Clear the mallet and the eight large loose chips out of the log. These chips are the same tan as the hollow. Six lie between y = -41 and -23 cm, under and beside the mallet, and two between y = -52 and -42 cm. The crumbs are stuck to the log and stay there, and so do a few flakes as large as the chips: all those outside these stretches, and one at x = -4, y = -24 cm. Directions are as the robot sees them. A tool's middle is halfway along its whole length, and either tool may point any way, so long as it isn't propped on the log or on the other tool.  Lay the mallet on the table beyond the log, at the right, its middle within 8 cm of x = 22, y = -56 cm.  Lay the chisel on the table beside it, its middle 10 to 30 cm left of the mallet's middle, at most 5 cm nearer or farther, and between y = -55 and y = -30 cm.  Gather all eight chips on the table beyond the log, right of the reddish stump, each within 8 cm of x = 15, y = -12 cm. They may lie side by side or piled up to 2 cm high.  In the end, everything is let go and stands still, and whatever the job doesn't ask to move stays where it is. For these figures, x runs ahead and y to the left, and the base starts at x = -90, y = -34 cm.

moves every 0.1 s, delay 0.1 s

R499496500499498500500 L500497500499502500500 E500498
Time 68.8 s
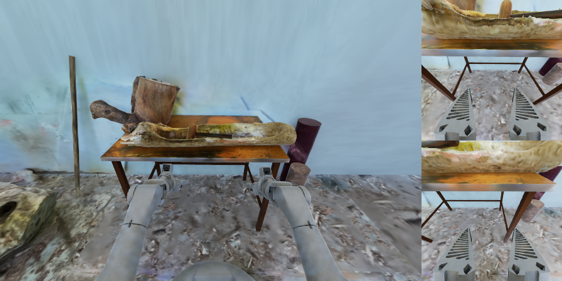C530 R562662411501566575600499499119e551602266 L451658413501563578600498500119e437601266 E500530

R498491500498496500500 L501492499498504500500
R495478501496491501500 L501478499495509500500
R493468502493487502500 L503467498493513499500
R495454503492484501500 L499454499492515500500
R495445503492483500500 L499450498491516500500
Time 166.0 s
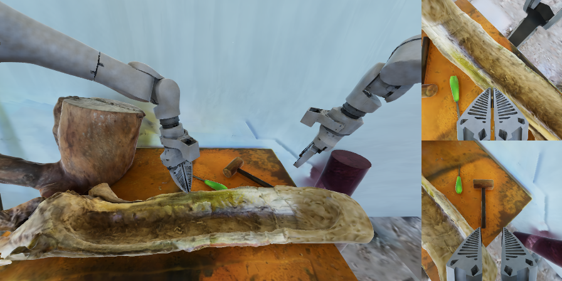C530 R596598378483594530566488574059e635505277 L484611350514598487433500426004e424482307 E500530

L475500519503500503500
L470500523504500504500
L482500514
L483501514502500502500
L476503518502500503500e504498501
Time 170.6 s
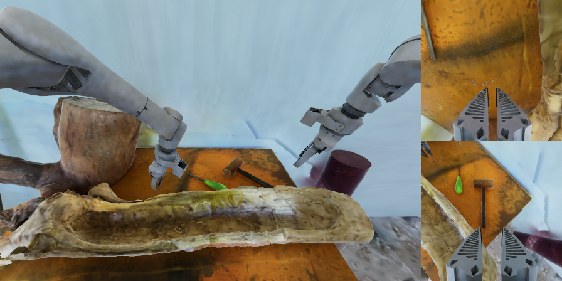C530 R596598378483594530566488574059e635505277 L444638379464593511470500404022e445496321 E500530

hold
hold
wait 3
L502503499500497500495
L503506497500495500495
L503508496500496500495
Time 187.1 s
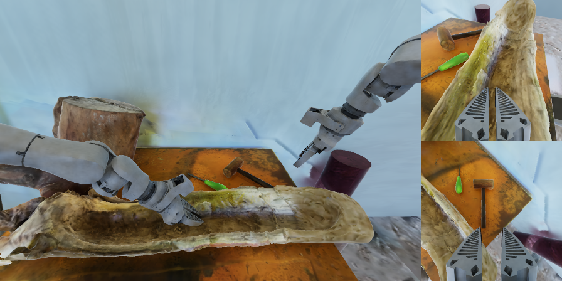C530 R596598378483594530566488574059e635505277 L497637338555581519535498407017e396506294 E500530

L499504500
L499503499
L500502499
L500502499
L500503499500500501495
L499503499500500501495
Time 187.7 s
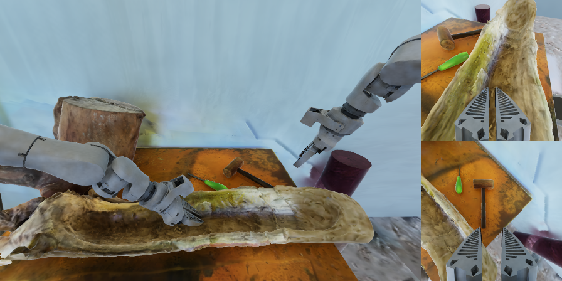C530 R596598378484594530566488574059e635505277 L497637339555581520536499407014e397507295 E500530

L500500500500500500495
L500500500500500500495
L500500500500500500495
hold
hold
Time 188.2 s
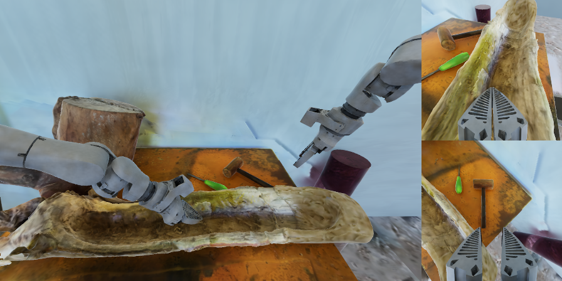C530 R596598378483594530566488574059e635505277 L497638339555581520536499407000e397507294 E500530

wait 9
L500500499
L499500497499500501500
L500498497
L500496499
L500493500
L499491499
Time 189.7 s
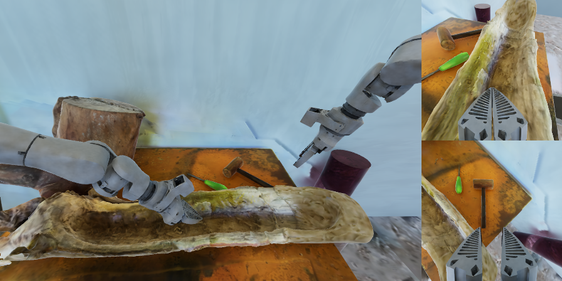C530 R596598378483594530566488574059e635505277 L497637339554582520535500406000e396506293 E500530

L491486495
L482483491
L482484496
L487487500
L490491500
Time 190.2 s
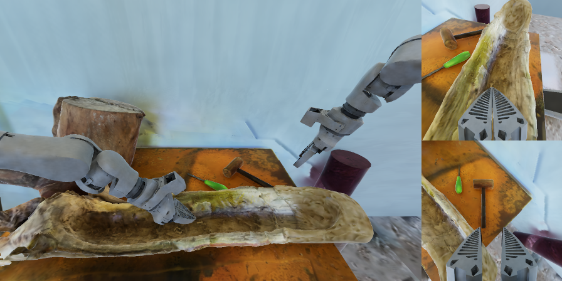C530 R596598378483594530566488574059e635505277 L491632335554582519535498406000e391506284 E500530

L492493500
L494494500
L495495499
L497496499
L498496500
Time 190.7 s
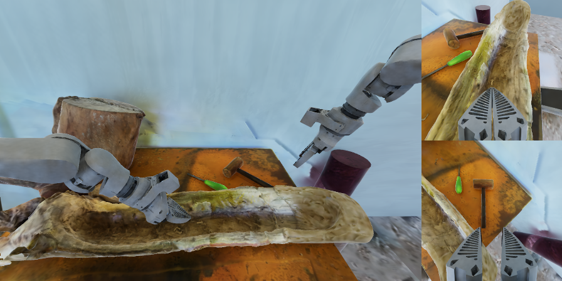C530 R596598378483594530566488574059e635505277 L487629335554582520536499407000e387508275 E500530

L497497499
L496497498
L496497499
L498497500
L500497501
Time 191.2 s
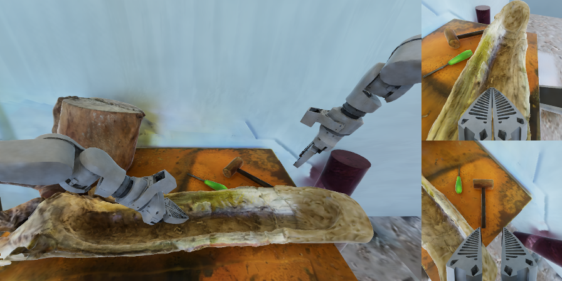C530 R596598378483594530566488574059e635505277 L485629334554582519536499407000e386510272 E500530

hold
hold
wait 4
L507502502499500500515
L513505504499500500515
L518514499498500500510
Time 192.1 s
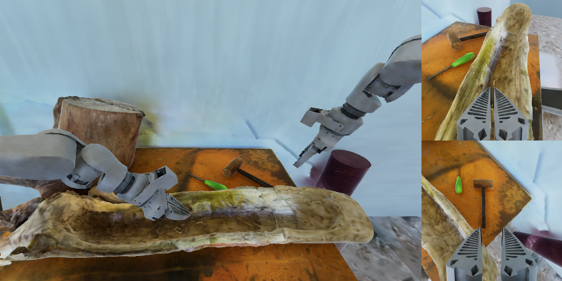C530 R596598378483594530566488574059e635505277 L488627336554582520536500407013e388508276 E500530

L518515500
L517514500
L514512500
L509508501
L506508501
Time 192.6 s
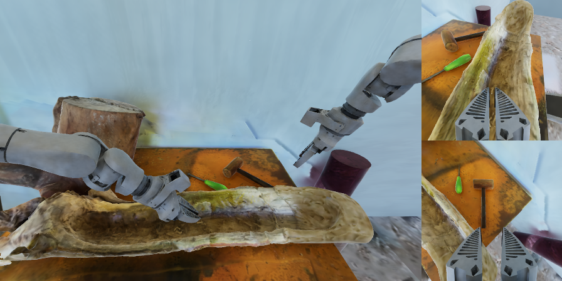C530 R596598378483594530566488574059e635505277 L495632338554582519536499407014e394505289 E500530

L504508502
L503508501
L503507502
L503505502
L502505501
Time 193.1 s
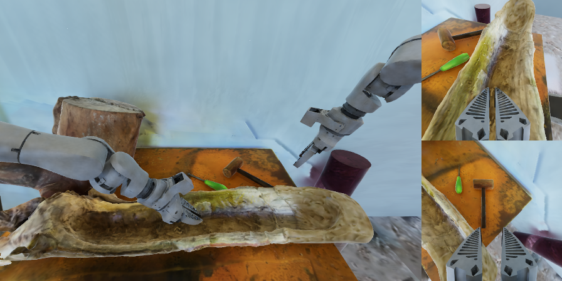C530 R596598378483594530566488574059e635505277 L497635338554582519536498407014e396505293 E500530

L501505502
L500504502
L500503502
L500502503
L500502503
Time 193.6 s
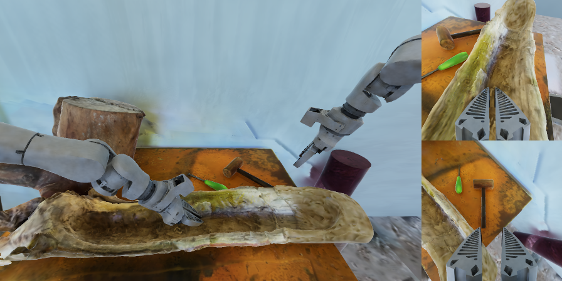C530 R596598378483594530566488574059e635505277 L497637338554582519536498407014e396506294 E500530

L500501503
L500500503
L500500503
L500500503
L500501502
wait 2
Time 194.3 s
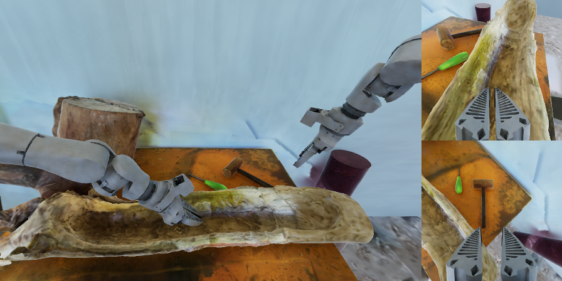C530 R596598378483594530566488574059e635505277 L497637338554582519536498407014e397506294 E500530

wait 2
L500502501
L500502501
L500502500
hold
L501501500
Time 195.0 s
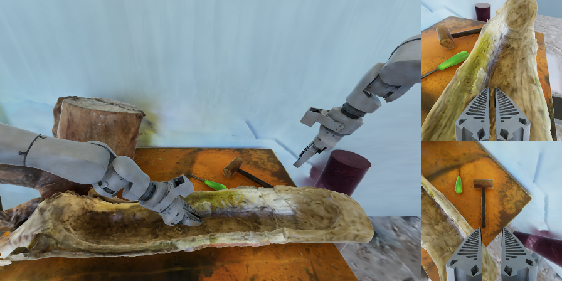C530 R596598378483594530566488574059e635505277 L497638338554582519536498407014e397507295 E500530

L501501500
L500501500
L500501501
L500501500
hold
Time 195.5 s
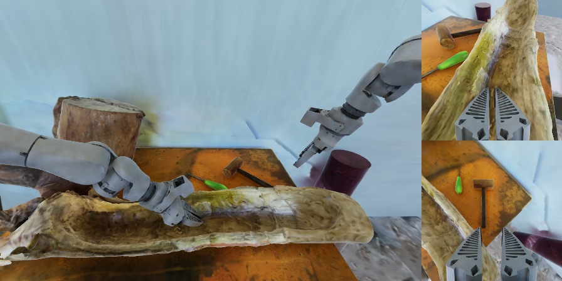C530 R596598378483594530566488574059e635505277 L497638338554582519536498407014e397507295 E500530

hold
hold
hold
L500501500
hold
L500502500
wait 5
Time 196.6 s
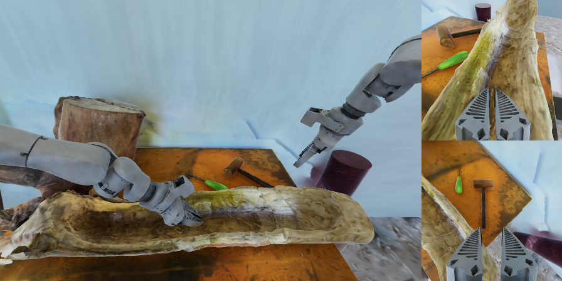C530 R596598378483594530566488574059e635505277 L498638338554582519536498407014e397507295 E500530

hold
L499501500
L499500500
L499501500500500500495
L499502500500500500495
L500502500500500500495
L500502500500499500495
L499502500500499500495
L499500500
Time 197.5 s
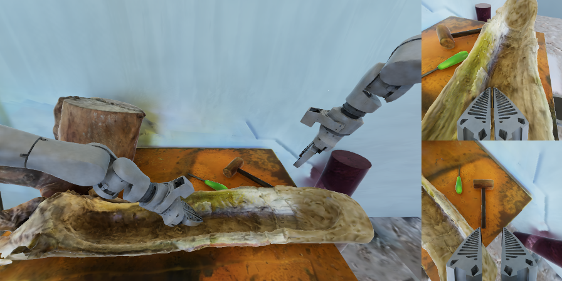C530 R596598378483594530566488574059e635505277 L497639338554582520536498407005e397507295 E500530

hold
L500500500 B500500500
L500500500500500500509 B500500500
hold
hold
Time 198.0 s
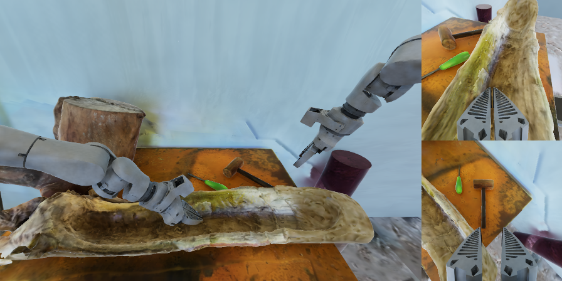C530 R596598378483594530566488574059e635505277 L497638339554581520537499407005e397507295 E500530

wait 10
L500500500
L501500499500501501500
L501498499
L501496500
L501493501
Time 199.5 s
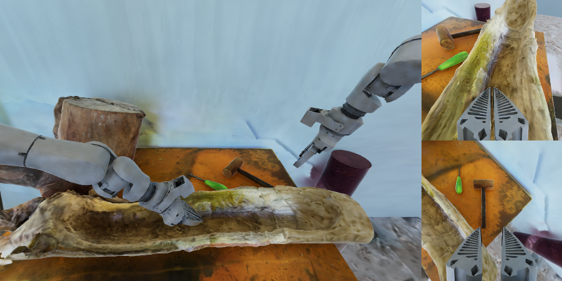C530 R596598378483594530566488574059e635505277 L497637338554582520535500406005e396506293 E500530

L500491500
L492486497
L483483494
L482484498
L487487502
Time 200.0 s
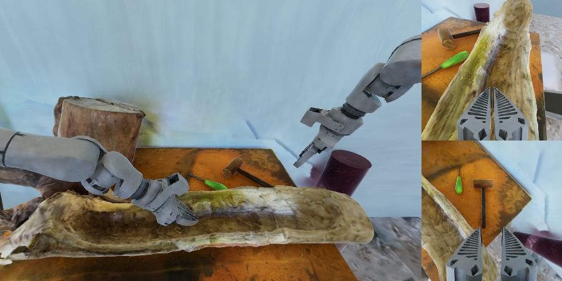C530 R596598378483594530566488574059e635505277 L493633335553582518535498406005e393506287 E500530

L490490502
L492493501
L494494501
L496495501500499499496
L498496502
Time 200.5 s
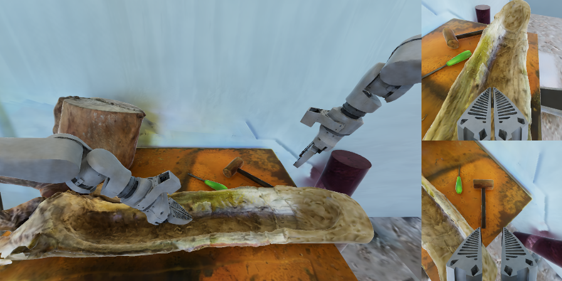C530 R596598378483594530566488574059e635505277 L488630334554582519536498407002e388508277 E500530

L497497502
L500500500
L500500500
L500501499499500500508
hold
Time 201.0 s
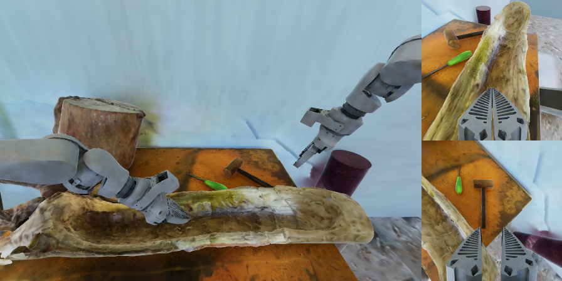C530 R596598378483594530566488574059e635505277 L487629334554582519536498407000e387509274 E500530

Le500500501
L499499499
L497499499
L496497502
L496497503
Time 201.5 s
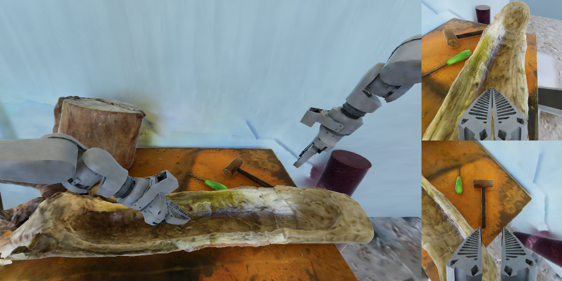C530 R596598378483594530566488574059e635505277 L487629333554582518536497407000e386510273 E500530

L497498503
L499498503
L499499502
L499500502
L499500502
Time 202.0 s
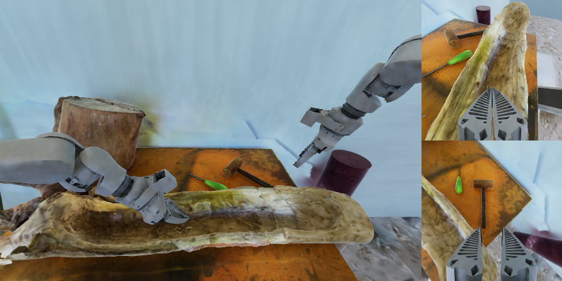C530 R596598378483594530566488574059e635505277 L486628333554582519536497407000e386511272 E500530

hold
L504501502500501500518
L509503503500502500518
L521508501497504499512
L526511501495505498500
L519513496495504499500
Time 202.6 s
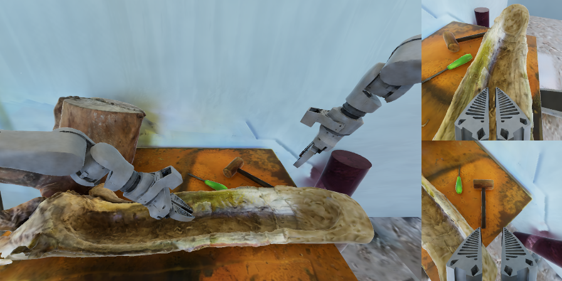C530 R596598378483594530566488574059e635505277 L491628337556581517533497406018e390506281 E500530

L515513497496503500500
L516509501497502499500
L516509500497502499500
L513507500497502499500
L510505501
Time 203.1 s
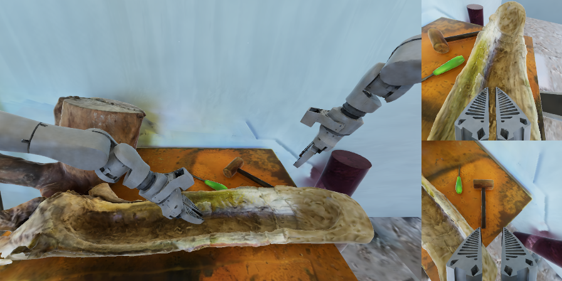C530 R596598378483594530566488574059e635505277 L500633337557582509527492404018e398503295 E500530

L506506500
L504506499
L504505501
L504504501
L503504501
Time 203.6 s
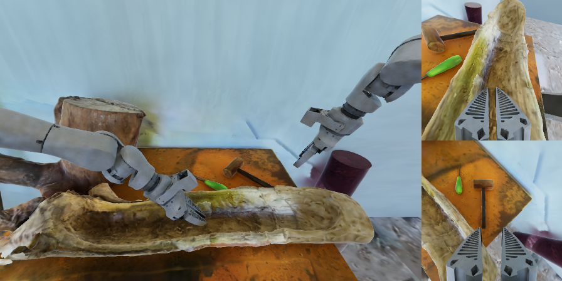C530 R596598378483594530566488574059e635505277 L501635337557582508527491404018e401504299 E500530

L502504501
L502503501
L502502501
L501501502
L501501502
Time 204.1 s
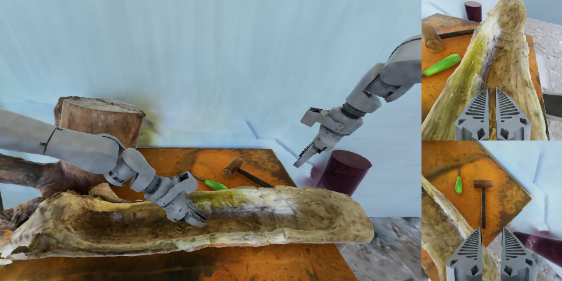C530 R596598378483594530566488574059e635505277 L501637337557582508527490404018e401505300 E500530

L501501502
L501500502
L501500502
L502500502
L502500502
L501500501
hold
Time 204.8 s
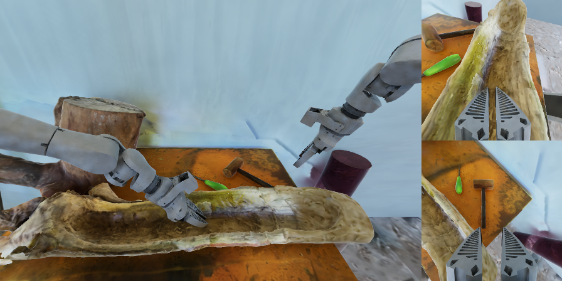C530 R596598378483594530566488574059e635505277 L502637337558581508527490404018e401505300 E500530

hold
L500500501
L500501501
L499502501
L499502500
L500502500
L500502500
L500502500
L500502500
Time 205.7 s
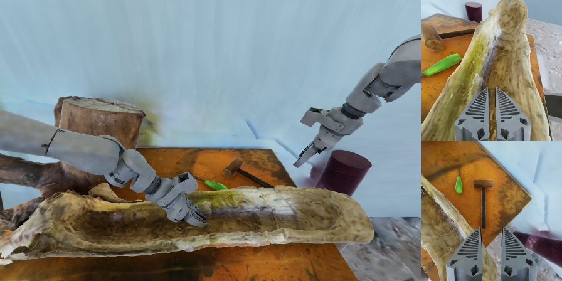C530 R596598378483594530566488574059e635505277 L502638337558581508527490404018e401506300 E500530

L500502501
L499502501
hold
hold
hold
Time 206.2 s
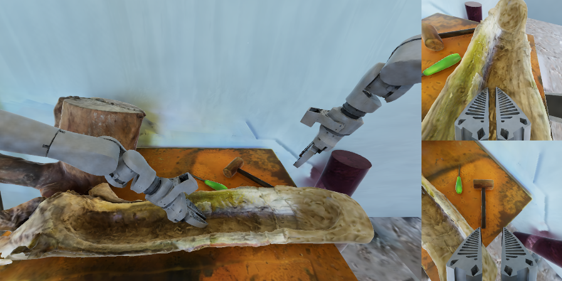C530 R596598378483594530566488574059e635505277 L501638337558581508527490404018e401506301 E500530

hold
hold
hold
L500501500
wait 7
L500501500500501500495
L500501500500501500495
L500501499500500500495
L501501498499500500495
L500501498499500500495
L500501498499500500495
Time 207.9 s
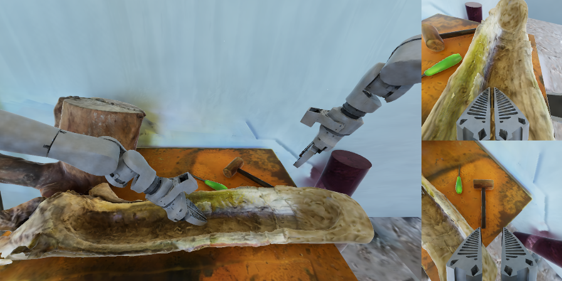C530 R596598378483594530566488574059e635505277 L502639338558581508526491404004e402506301 E500530

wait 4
L500500500500500500508
hold
L500498500
L500497500
L500495500
L500493501
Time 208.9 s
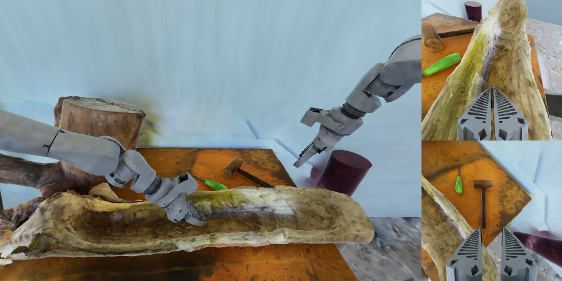C530 R596598378483594530566488574059e635505277 L501638337558581508527490404004e402506301 E500530

L500491502
L500491502
L501494502
L501497501
L501498501
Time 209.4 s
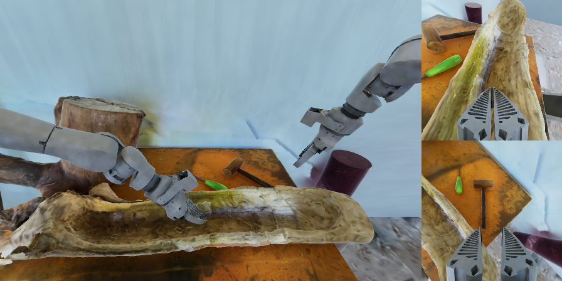C530 R596598378483594530566488574059e635505277 L501636337558581507527490404004e401504299 E500530

L500498502
L500498502
L500498502
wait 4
L499494500500501502500
L498487500500501503500
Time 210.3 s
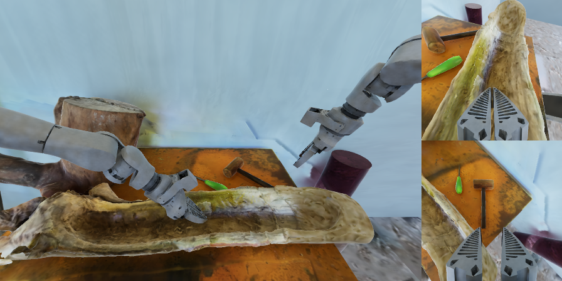C530 R596598378483594530566488574059e635505277 L501635337557582508527490404004e401502298 E500530

L496469501500502505500
L493456501500503508500
L486449510501504511500
L479450517501505513500e514461490
L475469526502505513500e516473499
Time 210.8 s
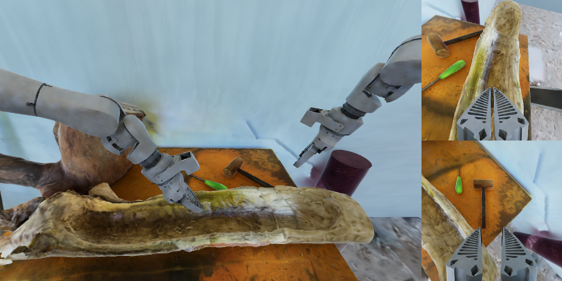C530 R596598378483594530566488574059e635505277 L497617338547588504523492403004e404490295 E500530

L473489529501503511500
L473497531500503511500
L483497522501502507500
L484500522501503507500
L479501526500504509500
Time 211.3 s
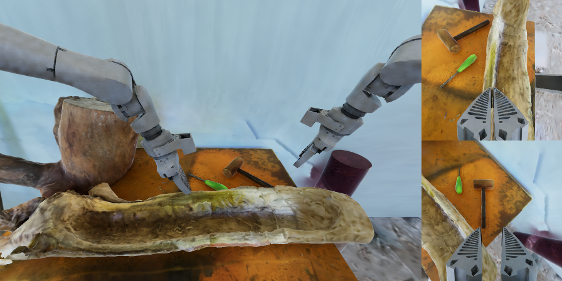C530 R596598378483594530566488574059e635505277 L486611349532595502518496402004e413481298 E500530

L475501531500503510500
L483501521500502507500
L484504522501502507500
L480507527500503508500e517506516
L478508531500504509500e520508519
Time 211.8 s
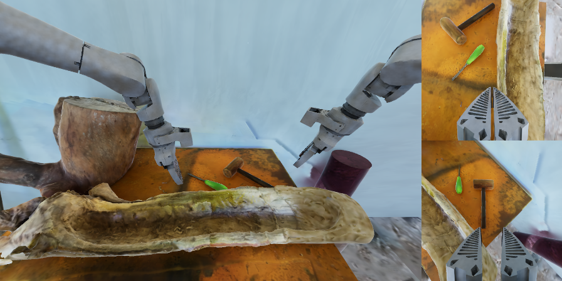C530 R596598378483594530566488574059e635505277 L476611361518598501514498401004e422480303 E500530

L486507520500502506500
L490511520500502504500
L488516526500502503500
L487520530500502504500
L492515520
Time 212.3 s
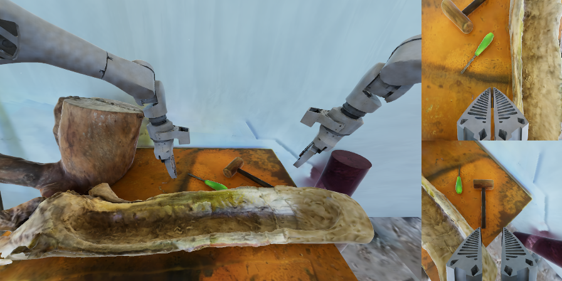C530 R596598378483594530566488574059e635505277 L468616374509600501511500401004e429484311 E500530

L493516520500502502500
L490519525500502503500
L489523529500502504500
L493517519
L494520517500501502500e510522513
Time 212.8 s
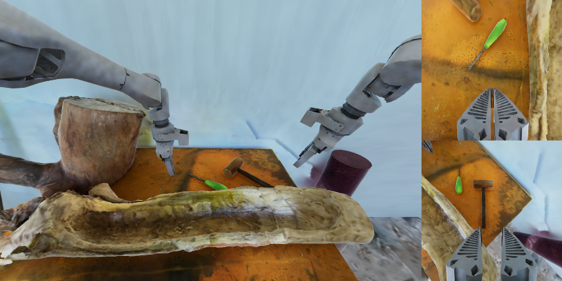C530 R596598378483594530566488574059e635505277 L463624385504600500509500400004e437492318 E500530

L492523520500502503500
L492526519499502503500
L496518512
L499518506
L500519503
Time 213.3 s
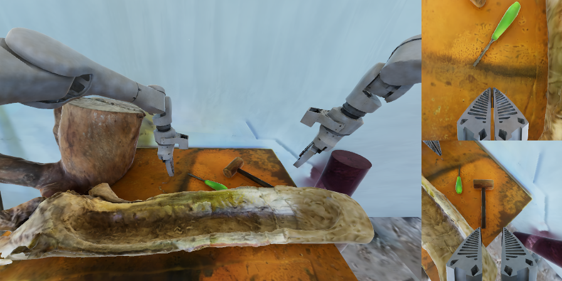C530 R596598378483594530566488574059e635505277 L459633393500600500508500400004e442502323 E500530

L501518502
L501515502
L501512502
L501509502
L501507502
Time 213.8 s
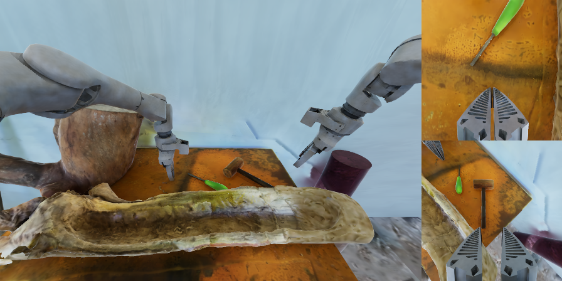C530 R596598378483594530566488574059e635505277 L459640393500600499508499400004e444507324 E500530

L501506503
L501506503
L502506503
L502507502
L502505502
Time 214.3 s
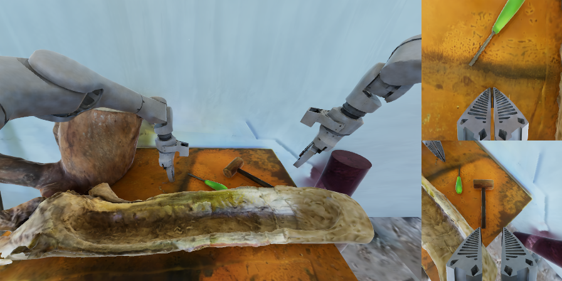C530 R596598378483594530566488574059e635505277 L459642393500600499508499400004e444509325 E500530

L501503502501501500519
L501501503501501500519
L501501502500501500511
L501500502
L501501501
